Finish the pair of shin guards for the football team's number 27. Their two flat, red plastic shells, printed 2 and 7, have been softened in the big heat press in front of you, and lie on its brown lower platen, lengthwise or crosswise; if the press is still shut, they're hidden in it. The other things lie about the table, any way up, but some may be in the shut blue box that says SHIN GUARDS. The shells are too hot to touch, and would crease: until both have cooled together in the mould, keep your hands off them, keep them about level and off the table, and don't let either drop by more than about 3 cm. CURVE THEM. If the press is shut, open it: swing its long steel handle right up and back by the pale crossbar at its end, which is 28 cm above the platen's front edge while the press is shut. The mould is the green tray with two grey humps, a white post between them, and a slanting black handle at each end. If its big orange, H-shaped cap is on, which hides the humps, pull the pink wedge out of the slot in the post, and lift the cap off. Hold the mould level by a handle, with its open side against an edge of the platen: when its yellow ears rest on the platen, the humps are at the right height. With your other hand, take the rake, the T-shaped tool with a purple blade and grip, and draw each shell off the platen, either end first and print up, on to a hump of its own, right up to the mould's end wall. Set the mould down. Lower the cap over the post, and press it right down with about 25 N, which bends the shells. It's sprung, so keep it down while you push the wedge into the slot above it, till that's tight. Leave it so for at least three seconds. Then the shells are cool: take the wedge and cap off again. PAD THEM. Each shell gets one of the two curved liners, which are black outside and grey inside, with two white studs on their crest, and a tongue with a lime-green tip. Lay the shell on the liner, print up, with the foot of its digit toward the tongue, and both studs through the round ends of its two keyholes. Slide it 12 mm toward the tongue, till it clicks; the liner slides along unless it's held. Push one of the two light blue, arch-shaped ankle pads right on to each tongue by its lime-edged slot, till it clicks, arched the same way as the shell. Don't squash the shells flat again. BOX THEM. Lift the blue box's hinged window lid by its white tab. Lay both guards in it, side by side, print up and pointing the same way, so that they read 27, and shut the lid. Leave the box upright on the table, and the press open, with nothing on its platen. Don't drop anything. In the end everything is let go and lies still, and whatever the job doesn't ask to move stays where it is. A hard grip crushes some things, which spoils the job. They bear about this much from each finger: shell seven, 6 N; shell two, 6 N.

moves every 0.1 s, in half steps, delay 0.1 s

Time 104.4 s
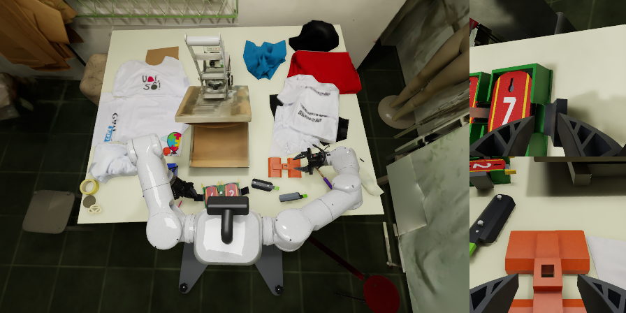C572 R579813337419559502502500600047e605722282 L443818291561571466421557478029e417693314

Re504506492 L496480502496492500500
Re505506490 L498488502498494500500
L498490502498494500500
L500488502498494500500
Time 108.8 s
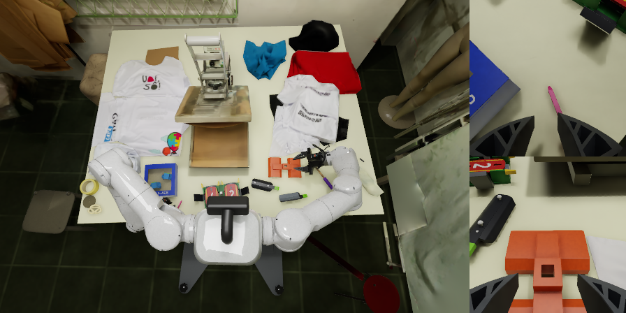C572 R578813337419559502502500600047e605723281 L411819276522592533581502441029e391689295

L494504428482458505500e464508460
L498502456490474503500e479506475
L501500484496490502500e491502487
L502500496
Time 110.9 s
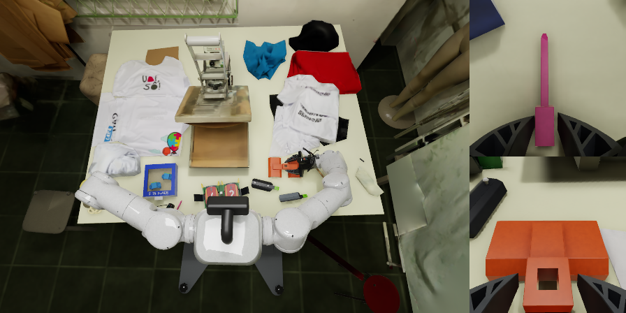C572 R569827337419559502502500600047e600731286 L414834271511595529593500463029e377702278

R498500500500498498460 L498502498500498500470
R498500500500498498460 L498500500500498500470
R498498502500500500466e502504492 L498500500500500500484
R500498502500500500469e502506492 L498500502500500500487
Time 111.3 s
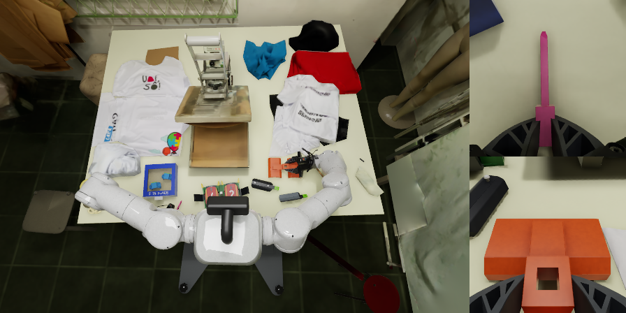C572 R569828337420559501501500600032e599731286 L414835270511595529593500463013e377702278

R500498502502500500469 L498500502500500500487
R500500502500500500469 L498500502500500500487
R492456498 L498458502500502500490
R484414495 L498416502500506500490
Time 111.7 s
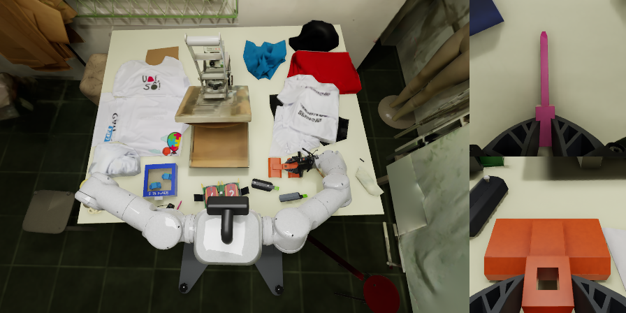C572 R569826336420560500501501600032e602728283 L413832270512595528593499464013e379698281

R455404485 L502400506504518496490
R428424470 L500404508506528494490
R436450468 L496444502502520498490
R463468484 L496482502500508502490
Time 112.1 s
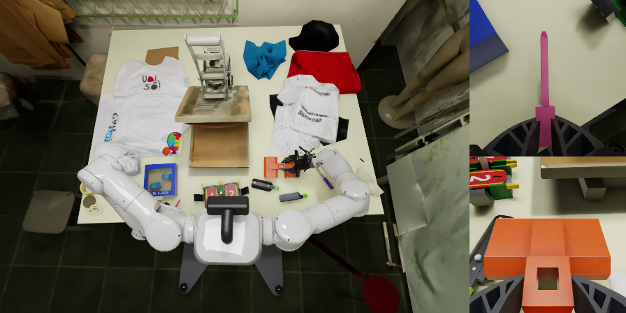C572 R558811332419559501502501600032e610718274 L413815270518594529587498451013e387686290

R478480491 L502498500
R478480493 L502498500
R478480493
R476480495 Le495496490
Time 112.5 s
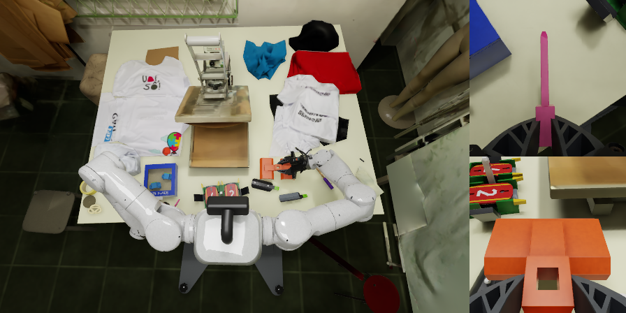C572 R554808329419559501502501600032e612715271 L413815271518594529587498451013e389684291

R476480495 Le493496490
R482482497
R482482497
R480482497
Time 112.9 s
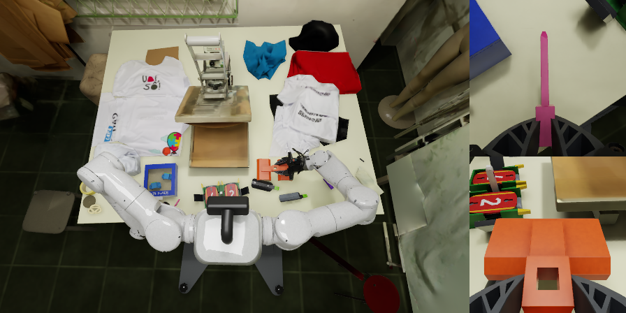C572 R549805327419559500502501600032e613714268 L413815271518594529587498451013e389684290

R476480495
R478480495
R478478495
R478478495
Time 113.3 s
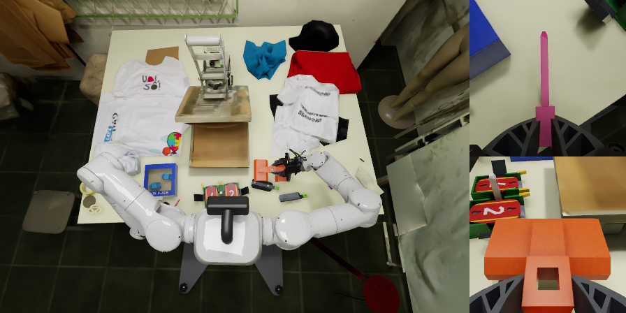C572 R545802325419559500502502600032e613713266 L413815271518594529587498451013e388684290

R478480497
R482482497
R484484499
R486484499
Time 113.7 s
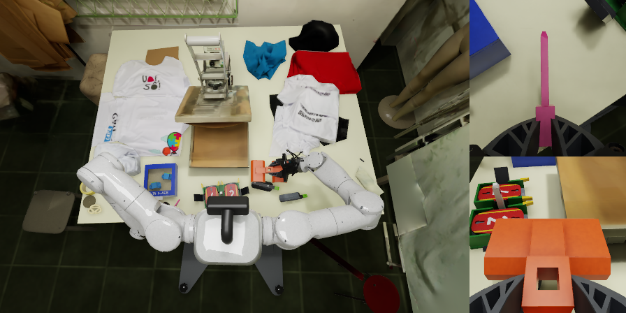C572 R541799323419559500502502600032e614712264 L413815271518594529587498451013e388684290

R486484499
R488486499
R488486499
R490488501
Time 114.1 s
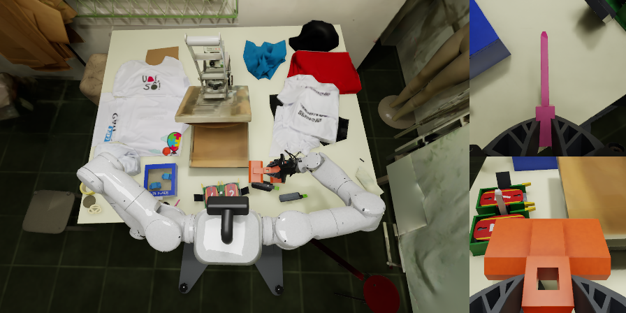C572 R538797322419559500502502600032e614712263 L413815271518594529587498451013e388684290

R492488502
R494490502
R494490504
R494490504
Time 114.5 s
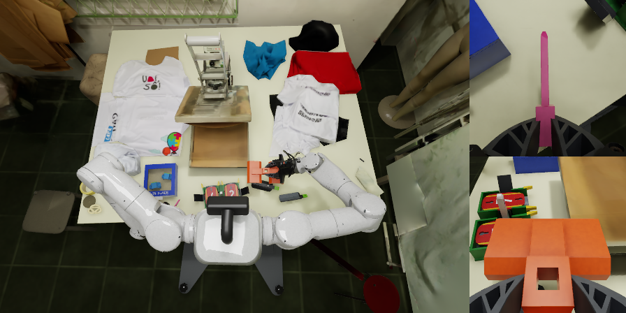C572 R536796321419559500502502600032e615712262 L413815271518594529587498451013e388684290

R494490504
R496492504
R496492504
R496492504
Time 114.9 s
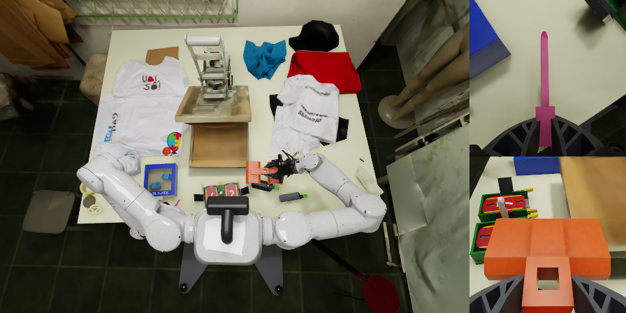C572 R535795321419559500502502600032e615712261 L413815271518594529587498451013e388684290

R496492504
R498492504
R498492504
R496492504
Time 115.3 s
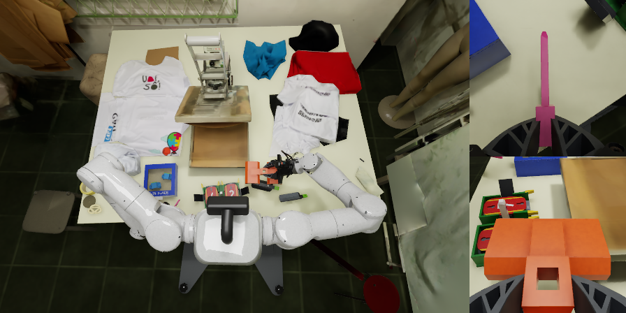C572 R534794320419559500502502600032e615711261 L413815271518594529587498451013e388684290

R496492504
R496492504
R498492504
R500494504
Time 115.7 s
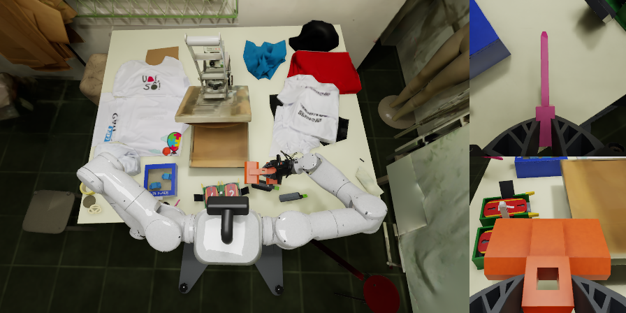C572 R532793320419559500501502600032e615711261 L413815271518594529587498451013e388684290

R502494506
R502496506
R502496506
hold
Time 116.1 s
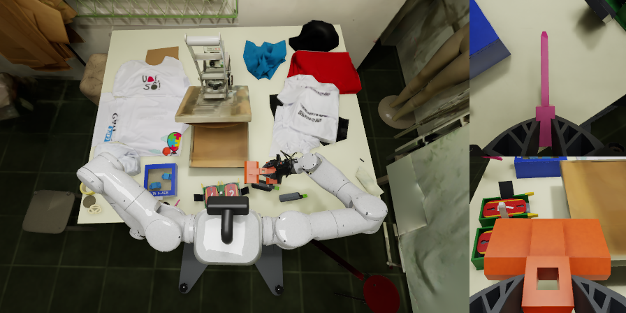C572 R533793320419559501501500600032e615711261 L413815271518594529587498451013e388684290

hold
hold
hold
R488500499e498500506
R452504499502496504490e492504528
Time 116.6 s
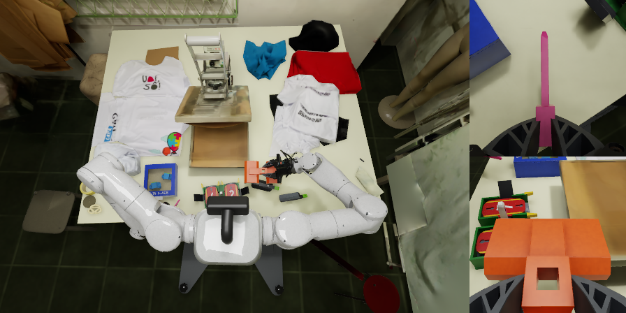C572 R532793320420559501502500600032e614712263 L413815271518594529587498451013e388684290

R406508495502492508490e485506559
R369512483500490508490e473508585
R350514464500488506490e460506600
R345516445500486506490e446504609
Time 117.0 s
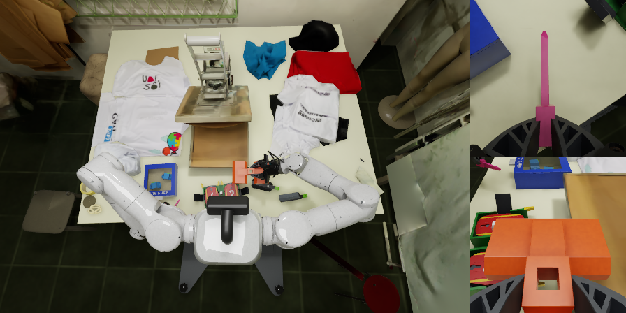C572 R509795319417555499498499600032e609713276 L413815271518594529587498451013e388684290

R356522426498484502490e434500610
R377528415498484498490e426498604
R403528412498484496490e423494590
R430528418498488492490e428492574
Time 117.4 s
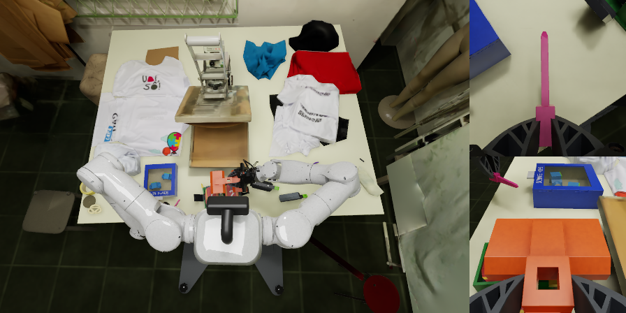C572 R483800304417555491489499599032e597712295 L413815271518594529587498451013e388684290

R456522435500490492490e441492553
R476512457502492496490e462494532
R491506483e483496513
R498502496
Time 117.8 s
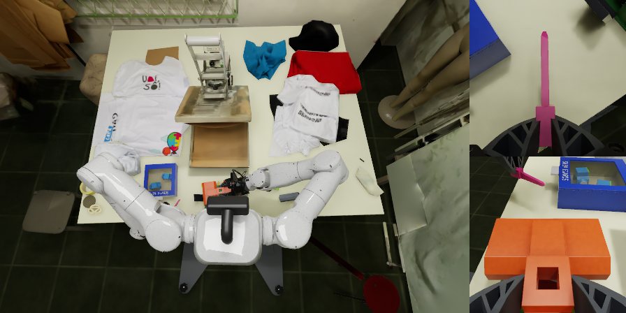C572 R477803296420558488485499599032e588712303 L413815271518594529587498451013e388684290

hold
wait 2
R500512500
R500524500
R502532498
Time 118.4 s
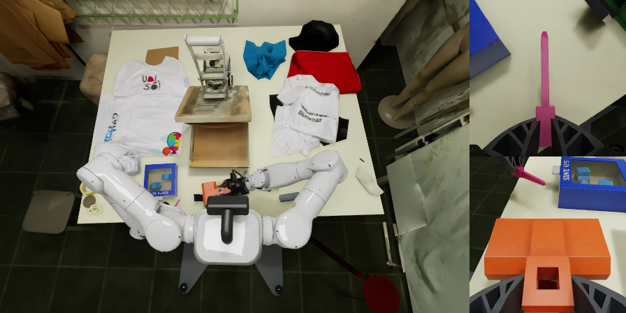C572 R477805296419558489485499599032e587713304 L413815271518594529587498451013e388684290

R500532498
R500532500
R500530498
R500530498
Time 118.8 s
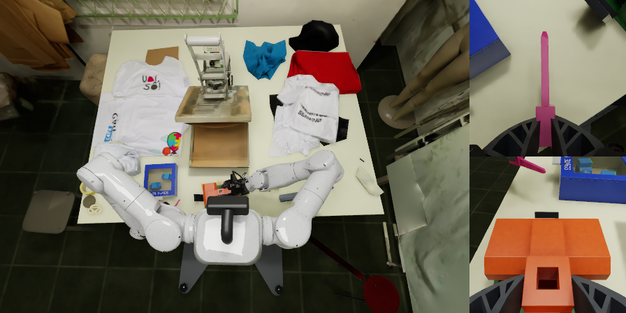C572 R477811296419558489485499599032e585716305 L413815271518594529587498451013e388684290

R500530498
R500520498
R502518498
R500520498
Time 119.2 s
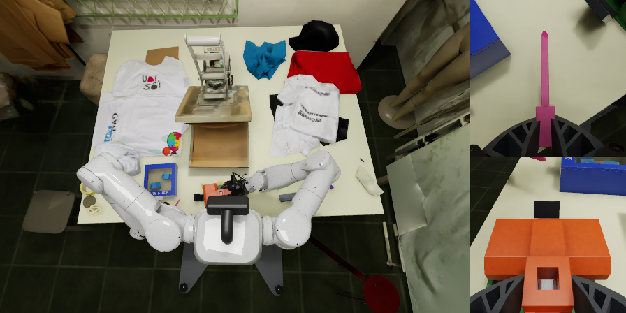C572 R477815296419558488485499599032e583719305 L413815271518594529587498451013e388684290

R502522498
R500520498
R500518500
R500516498
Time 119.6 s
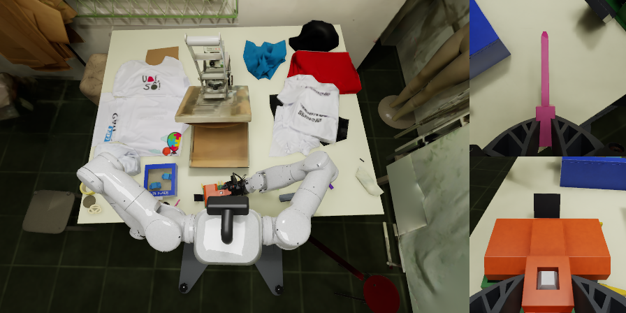C572 R477819296419558488485499599032e582721305 L413815271518594529587498451013e388684290

R500510498
R502510498
R504512498
R504512498
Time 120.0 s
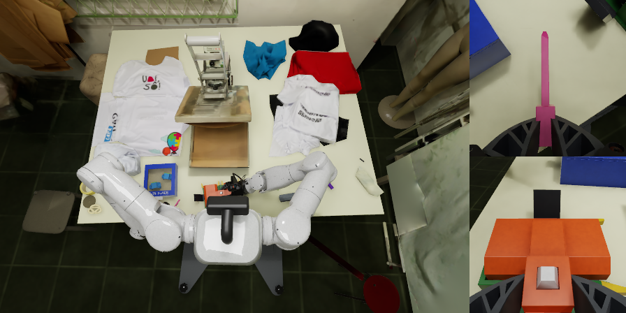C572 R477820296419557488485499599032e582723306 L413815271518594529587498451013e388684290

R506514498
R506516498
R506518498
R508520498
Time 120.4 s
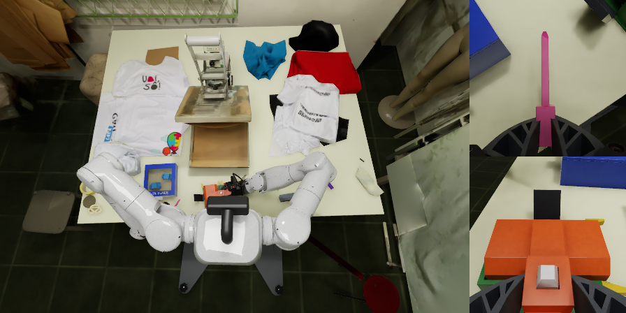C572 R477821296418557488485498599032e581723306 L413815271518594529587498451013e388684290

R510520499
R510520499
R510520499
R510520499
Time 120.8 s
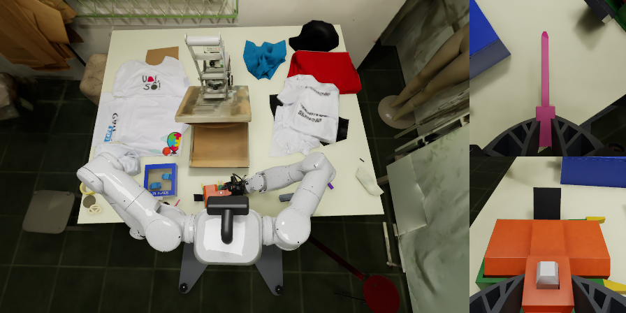C572 R477822296418556488485498599032e581724306 L413815271518594529587498451013e388684290

R512520499
R512522501
R512522501
R512522499500500494490
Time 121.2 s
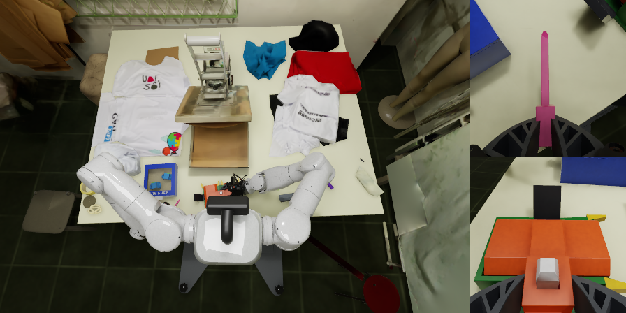C572 R477823296418556488485499599032e581725306 L413815271518594529587498451013e388684290

R512522499
R514524501
R514522501
R514520501
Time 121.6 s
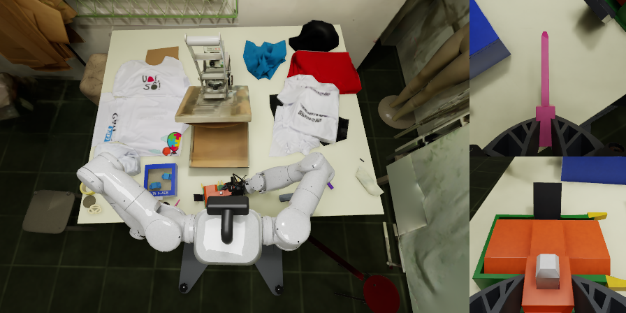C572 R477824296418556488484498599032e580725306 L413815271518594529587498451013e388684290

R514518501
R514518501
R514518499
R514518501
R514518501
R514518501
R514518499
R514518499
R514518501
R514518501
R514518501
R514520499
R514522499
R516524501498500494490
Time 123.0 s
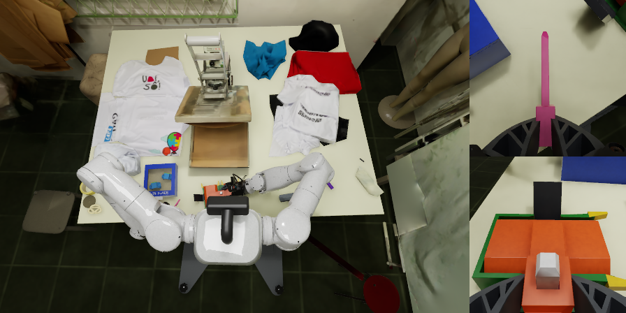C572 R477824296418556488484498599032e580726306 L413815271518594529587498451014e388684290

R516524501498502494490
R516524501500502494490
R516522499500502494490
R516522499500500492490
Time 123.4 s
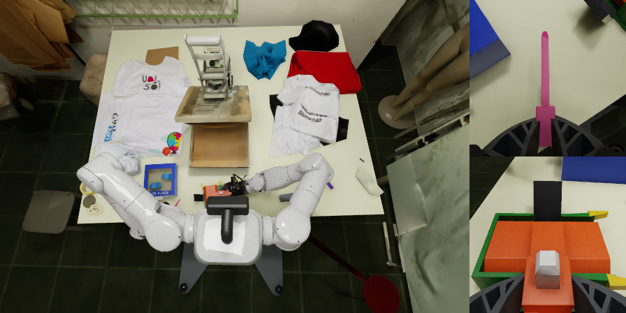C572 R477825296418556488484499599032e580726306 L413815271518594529587498451014e388684290

R516522499500500492490
R516522501500502492490
R516522501500502492490
R516522499500500492490
R516522499500500492490
R516522501500500492490
R516522501500500492490
R516522499500502492490
R516522499500502492490
R516522499500500494490 L518502509502506494490e500500500
R516522499498500494490 L562502534505526480490e500500500
R518522501498500492490 L609500556510550468490e502496502
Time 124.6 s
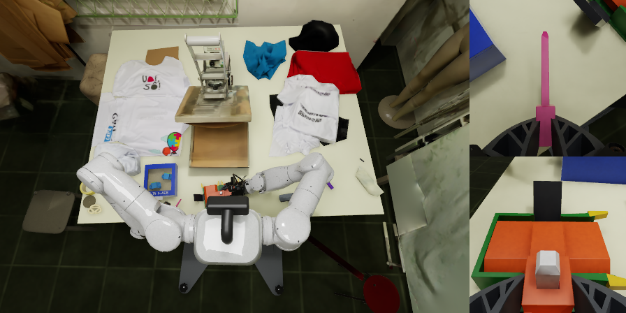C572 R477825296418555488484499599032e580726306 L420815272527592527583493444014e388683290

R518522501500502492490 L638488574518572461490e504496502
R516520499500502492490 L642478570520586461490e506494502
R516520499500502492490 L623474563522590471490e506492502
R516520499500500492490 L591474555523588483490e506490502
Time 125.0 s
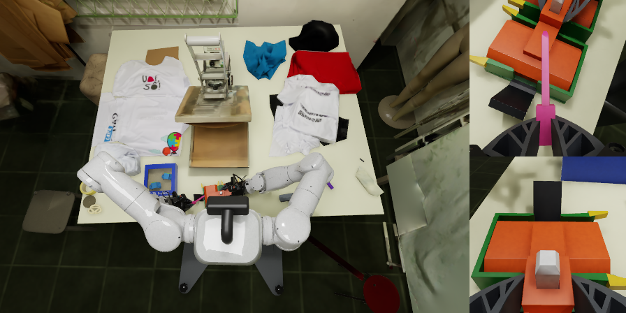C572 R477825296418556488485499599032e580726306 L448811283562578509533485407014e389683290

R516520499500500492490 L559478551522578493490e506490502
R518520499500500492490 L531484548520558499490e506492502
R518520499500500494490 L514492537514534501490e504496502
R516520499500500494490 L503498518506514500490e502498502
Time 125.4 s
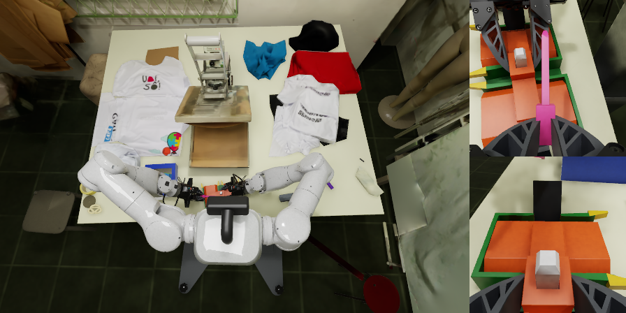C572 R477825296418556488484498599032e580726306 L456808291564576491491496400013e390681291

R516520501500500494490 L500500506
R516520499498502492490
R516520499498502492490
R516520499500500492490
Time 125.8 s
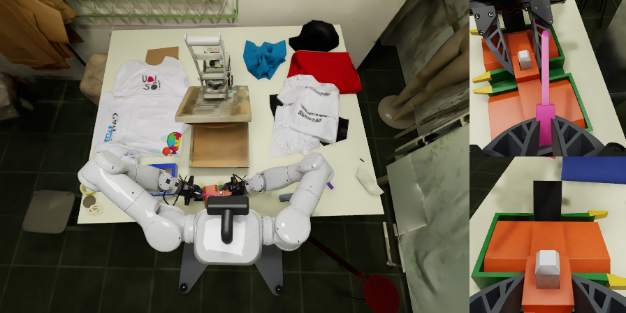C572 R477825296418556488485499599032e580726306 L456808292564577491490497401014e390681291

R516520499500500494490
R516520501500500494490
R516520499500500494490
R516520499500500492490
R516520499500500492490 L498502506502508502490e510498509
R516520501500502492490 L491510518508532508490e530494530
R516520501500502494490 L488520537515564515490e559494555
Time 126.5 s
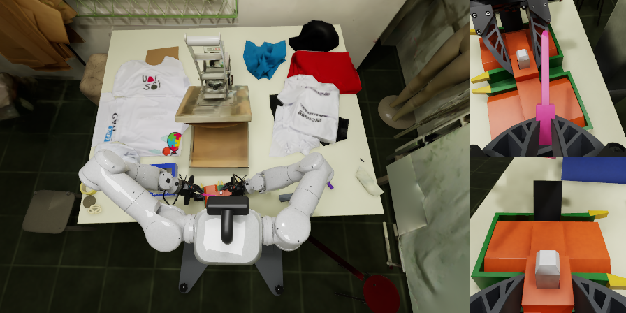C572 R477825296418556488484499599032e580726306 L455809293561578486480499402014e395681295

R516520499500500494490 L495526558519588521490e590498575
R516520499500500494490 L514528575521602523490e614506582
R516520499500500494490 L543528587521606523490e628518579
R516520499498500492490 L575526588523602519490e630528567
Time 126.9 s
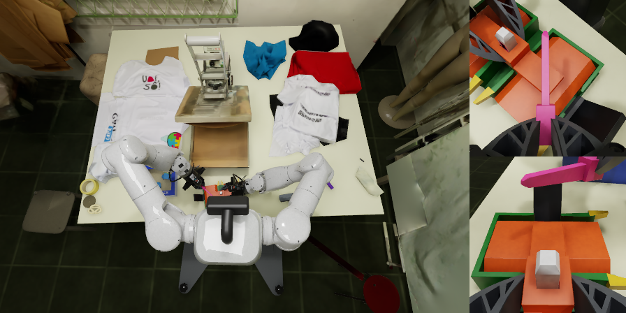C572 R477825296418556488484498599032e580726306 L456814307529589466421502438013e413682307

R516520499498502492490 L598520576521588513490e621532551
R516520501500502494490 L597512554518566509490e598530534
R516520499500500494490 L570508530512540505490e563522518
R516520499500500494490 L532504510504516502490e526510507
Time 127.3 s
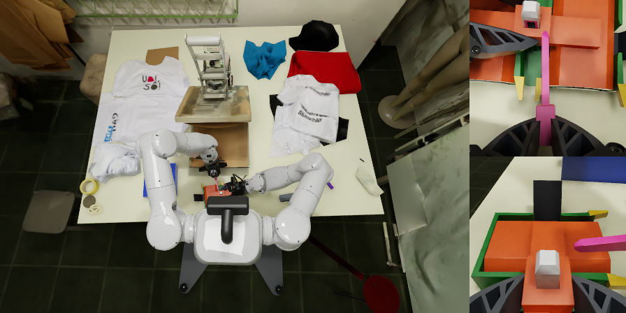C572 R477825296418556488484499599032e580726306 L473817319506595470401500483013e431686316

R516520501500500492490 L506502500
R516520499500500492490
R516520501500502494490
R516520501500502494490
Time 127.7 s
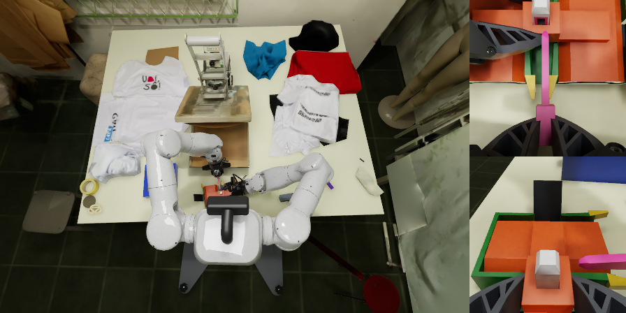C572 R477825296418556488484498599032e580726306 L474817319504595470401500484014e434687316

R516520499500500494490
R516520499500500492490
R516520499500502492490
R516520501500502492490
R516520499498500494490
R516520499498500494490
R516520501500500494490
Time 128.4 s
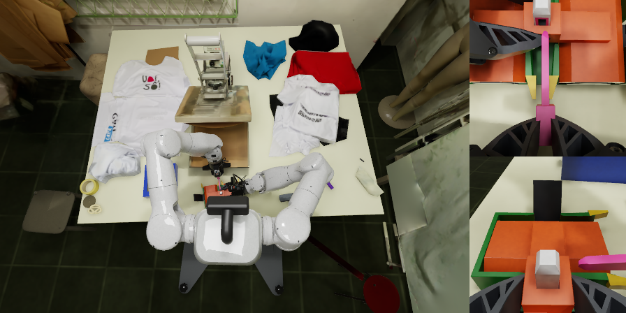C572 R477825296418556488484499599032e580726306 L474817319504595470401500484014e434687316

R516520501500502494490
R516520499500502494490
R516520499500502492490 L504508500
R516520499500500492490 L508516500502502500490
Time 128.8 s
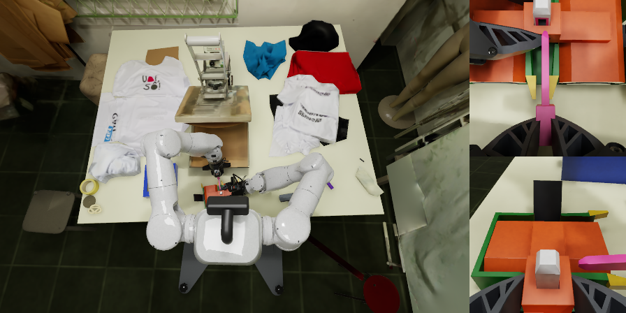C572 R477825296418556488484498599032e580726306 L474817319504595470401499484014e434688316

R516520499500500492490 L506512500
R516520501498500494490 L502504500
R516520501498500494490 L502502494
R516520501500500494490 L503502484
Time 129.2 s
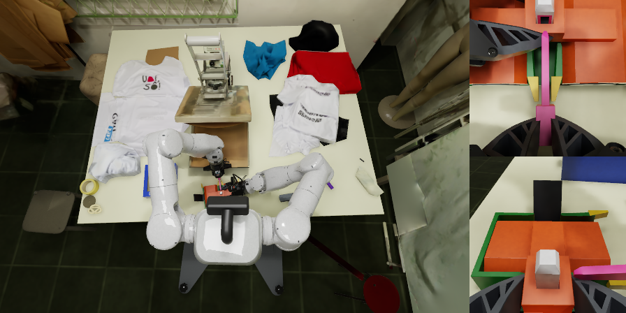C572 R477825296418556487484499599032e580726306 L475819319504595471401499485014e435689317

R516520499500502492490 L503500478
R516520499500502492490 L503498480
R516520499500500494490 L505498486
R516520499500500494490 L505498486
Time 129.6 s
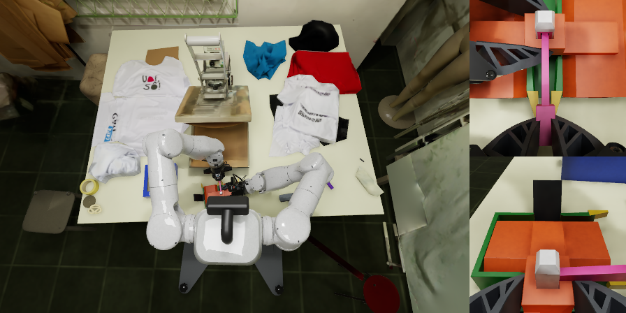C572 R477825296418556488484499599032e580726306 L475819315504595470401499485014e435688317

R516520501500500494490 L503498488
R516520499500500492490 L502500492
R516520499500502492490 L502500494
R516520501500502492490 L502498494
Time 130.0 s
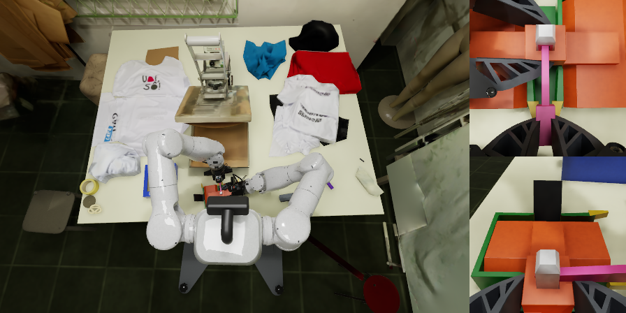C572 R477825296418556488484499599032e580726306 L475819313504595470401499485014e435688317

R516520499500500494490 L503498490
R516520499500500494490 L500500492
R516520499500500494490 L502500494
R516520499500500494490 L502498494
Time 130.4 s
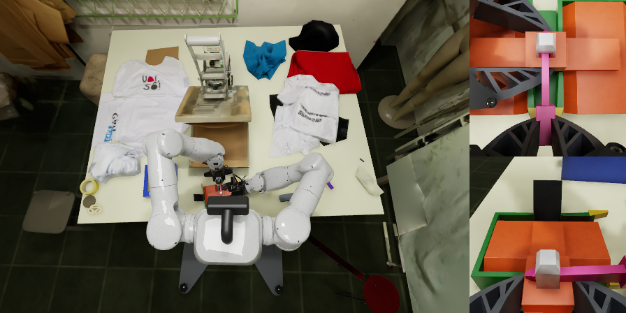C572 R477825296418556488484498599032e580726306 L476819311504595470401499485014e435688316

R516520499498500494490 L503500490
R516520499498502492490 L501500490
R516520501500502492490 L500500492
R516520499500500492490 L502500494
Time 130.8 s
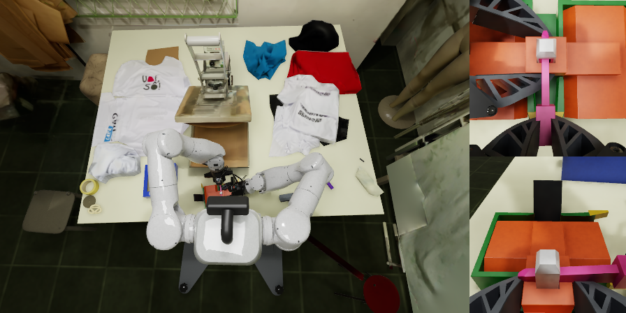C572 R477825296418556488484499599032e580726306 L476819310504595470401500485014e435687316

R516520499500500494490 L500500496
R516520501500500494490 L500500492
R516520499500500494490 L503500490
R516520501500500492490 L503500488
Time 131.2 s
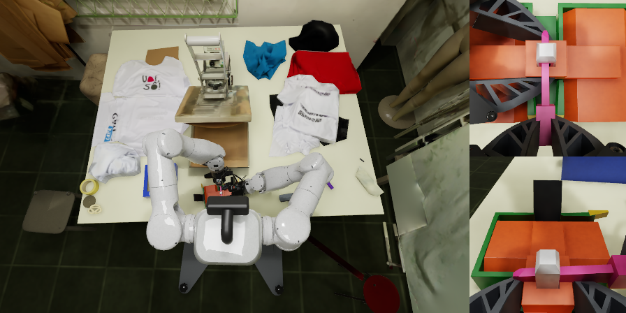C572 R477825296418556488484499599032e580726306 L476819309504595471401499485014e435687316

R516520501500502492490 L503500490
R516520501500502492490 L503500490
R516520499500500494490 L500500494
R516520499500500494490 L500500494
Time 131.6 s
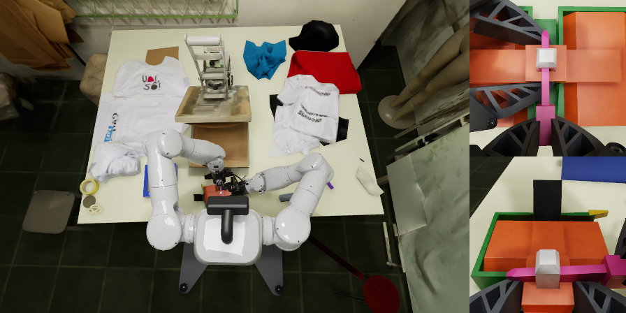C572 R477825296418556488484499599032e580726306 L476819308504596471401499485014e435687316

R516520501500500494490 L502500494
R516520501500502494490 L502500494
R516520499500502492490 L500500494
R516520499500502492490 L500500494
R516520499498500494490 L502500494
R516520499498500494490 L502500494
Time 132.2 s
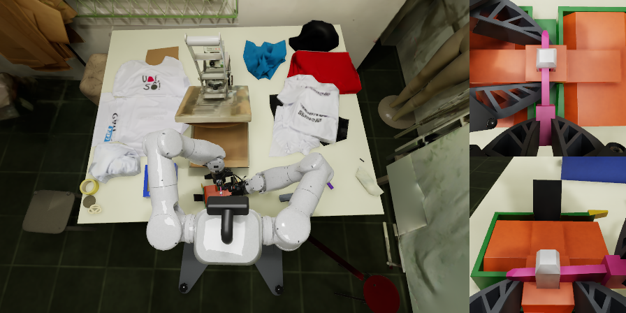C572 R477825296418556488484498599032e580726306 L476819308504596471401499485014e435687316

R516520501500500494490 L500500494
R516518501500502492490 L500500494
R516518499500502492490 L502500494
R516518499500500494490 L502500494
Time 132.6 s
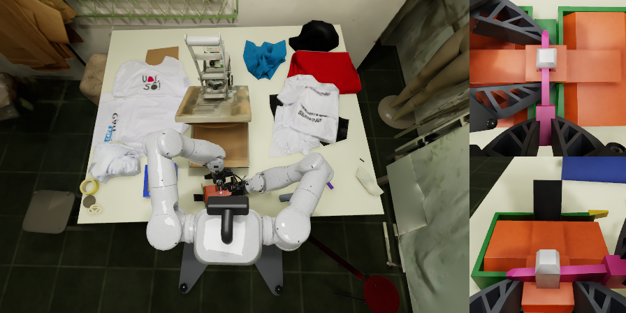C572 R477825296418556488485499599032e580726306 L476819308504596471401499485014e435687316

R516518501500500494490 L500500494
R516518501500500494490 L500500494
R514516501 L500500496498500498514
R512514501 L500500496498500498513
R512512501 L500500498500500500511
